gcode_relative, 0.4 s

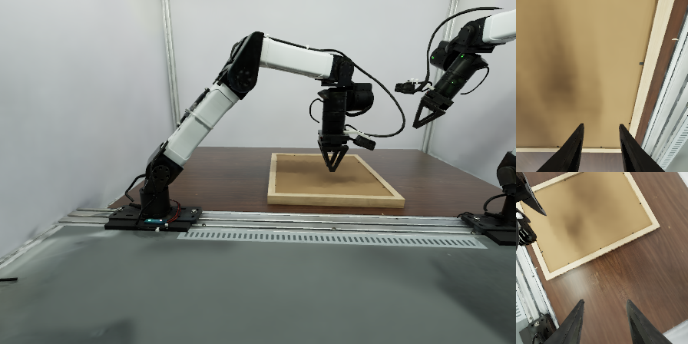R 257 -281 193, 23 42 -88, 90 -44 2, 54. L 171 -26 88, -1 -3 -100, -100 2 1, 47. Camera -560 130 303, 95 6 -31, 6 -100 0

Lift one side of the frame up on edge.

T1 G91 G1 X-6.9 Y2.5 Z23.2 A7.7 B-4.7 C-5.6 S54.4
T2 G91 G1 X-29.9 Y-42.2 Z-5.8 A-4.6 B0.1 C-0.7 S47.1
